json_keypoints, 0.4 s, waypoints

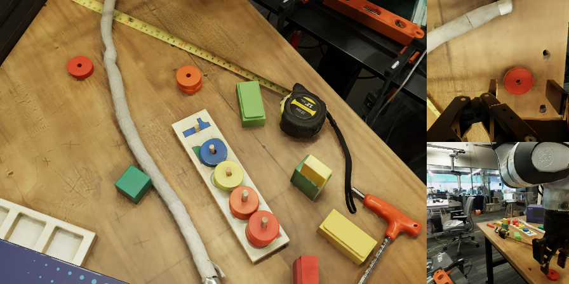R 348 -207 32, 0 0 -100, -94 33 0, 56. Camera 777 203 560, -36 -29 -88, -66 75 2
{"arm": {"points": [348.1, -207.7, 152.0, 383.8, -219.7, 31.9, 312.2, -194.7, 32.1]}}

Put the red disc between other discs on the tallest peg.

{"arm": {"points": [349.1, -205.9, 148.5, 384.6, -218.3, 28.4, 313.1, -193.2, 28.6]}}
